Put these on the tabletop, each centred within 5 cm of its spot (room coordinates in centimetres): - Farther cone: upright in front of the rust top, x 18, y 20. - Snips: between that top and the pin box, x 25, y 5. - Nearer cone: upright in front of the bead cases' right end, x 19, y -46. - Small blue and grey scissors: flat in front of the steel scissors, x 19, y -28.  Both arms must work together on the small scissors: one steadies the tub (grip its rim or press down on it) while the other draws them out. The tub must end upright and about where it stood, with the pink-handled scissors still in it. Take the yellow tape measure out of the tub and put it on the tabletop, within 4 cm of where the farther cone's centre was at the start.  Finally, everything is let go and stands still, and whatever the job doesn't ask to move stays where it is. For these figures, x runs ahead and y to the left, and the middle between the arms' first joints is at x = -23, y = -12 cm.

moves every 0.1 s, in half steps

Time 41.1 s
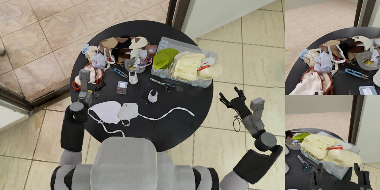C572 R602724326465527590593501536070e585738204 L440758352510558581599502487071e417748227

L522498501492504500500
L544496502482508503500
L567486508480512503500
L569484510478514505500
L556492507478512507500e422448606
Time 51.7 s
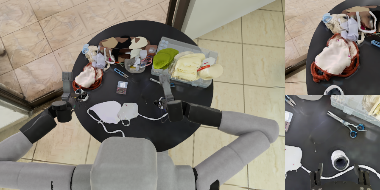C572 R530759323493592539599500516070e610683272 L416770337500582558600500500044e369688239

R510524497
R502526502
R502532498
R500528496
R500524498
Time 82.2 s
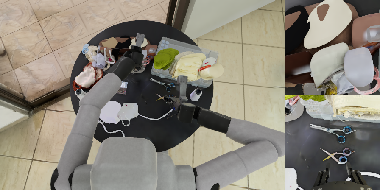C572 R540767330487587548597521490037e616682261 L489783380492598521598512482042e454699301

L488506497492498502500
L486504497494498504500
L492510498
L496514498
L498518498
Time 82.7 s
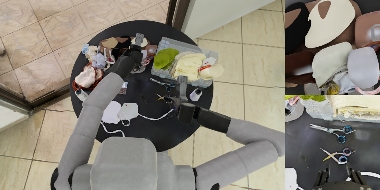C572 R540767330487587548597521490037e616682261 L488784380491598519598513482043e457698300

L500500500500500500500
L500500500
hold
hold
L502502496498496500500
L503502490498492502500
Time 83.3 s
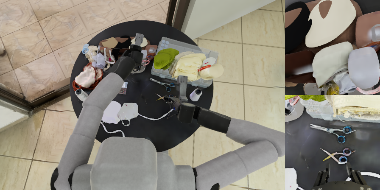C572 R540767330487587548597521490037e616682261 L488784380491598519598512483043e457698300

L504508492498494502500
L504516496
L502518498
L500500500500500500500
L500500500
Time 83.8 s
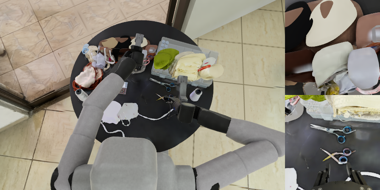C572 R540767330487587548597521490037e616682261 L488784380490598519598513486042e457699300

hold
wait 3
L498500498
L498500496
L498500496500500500495
L496500498500500500495e480502503
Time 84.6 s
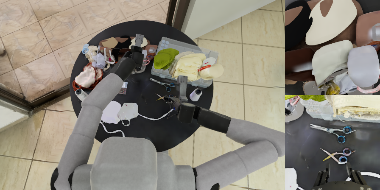C572 R540767330487587548597521490037e616682261 L488785379490598519598513486040e456699301

hold
hold
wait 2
L498504500
L500510500
L500514498
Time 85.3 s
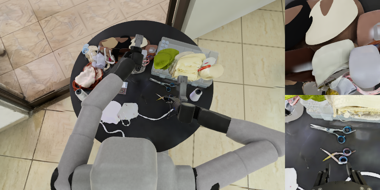C572 R540767330487587548597521490037e616682261 L488786379490598519598513485038e456700301

L500508498500500500490e496502500
L500504500500500500490
L500500500502500500493
L500500500500500500494
L502500500500500498494
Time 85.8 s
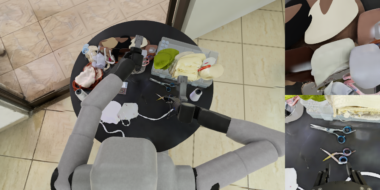C572 R540767330487587548597521490037e616682261 L487786379490598519598513485035e455700301

L500500500500500500504
hold
hold
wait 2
L500484500
L498470498
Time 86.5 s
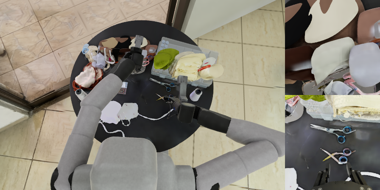C572 R540767330487587548597521490037e616682261 L487785378490598519598513485035e454699301

L492454500
L488448501
L490446501
L496448500
L498468502
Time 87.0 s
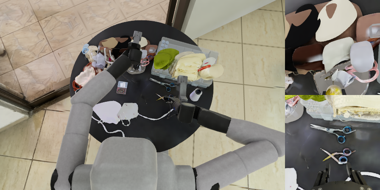C572 R540767330487587548597521490037e616682261 L485774377490598519598513485035e445697303

L500486504
L498496502
L498496502
L498496502
L500496502
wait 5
L505488482500504500500
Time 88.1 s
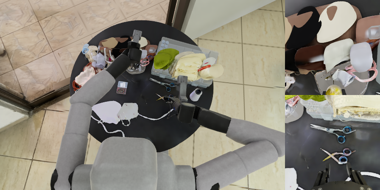C572 R540767330487587548597521490037e616682261 L486773377490598519598513485035e443696303

L510476463500510500500
L515486445500518498500
L517502435500524500500
L513512441500520500500
L510534459500514500500e474498497
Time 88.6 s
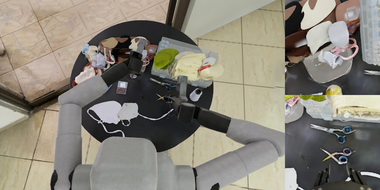C572 R540767330487587548597521490037e616682261 L490771364494598521595512471035e432698302

L503548472500510500500e486500499
L495534484500506504500
L495532490
L500536494498502500500
L500538492
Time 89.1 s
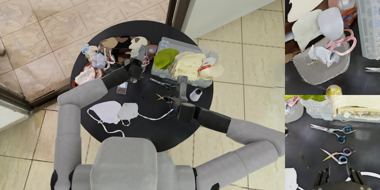C572 R540767330487587548597521490037e616682261 L490779362494597522594513467035e431699302

L500530494
L500526494
L500522494500502500500
L500522494
L500520494
